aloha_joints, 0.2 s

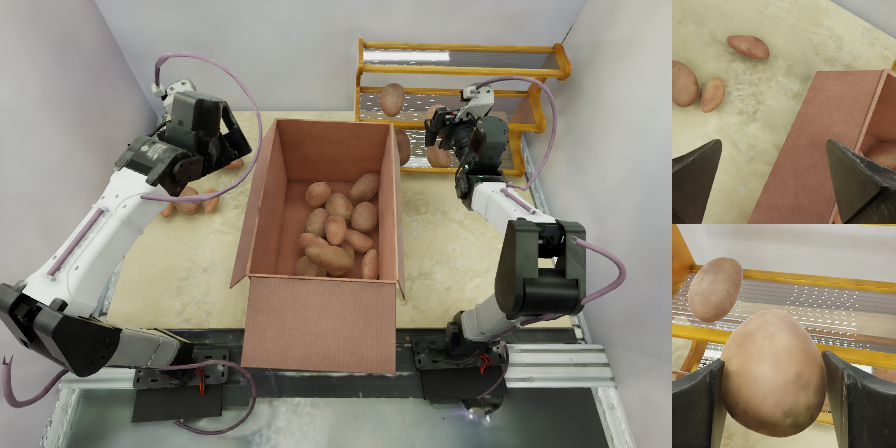R joints -5 89 52 32 -11 1, 486 -314 230, 99 10 -9, 10 -99 -3, 69. L joints -27 83 87 -45 -29 -39, 375 185 283, 80 13 -58, 31 -92 23, 84. Camera -122 -17 859, 48 -4 -88, -6 -100 1
[-0.478, 1.450, 1.524, -0.791, -0.508, -0.684, 0.95, -0.095, 1.550, 0.909, 0.565, -0.196, 0.022, 0.78]

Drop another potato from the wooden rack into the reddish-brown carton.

[-0.298, 1.404, 1.226, -0.453, -0.441, -0.609, 0.96, -0.069, 1.192, 0.960, 0.028, -0.162, 0.026, 0.31]
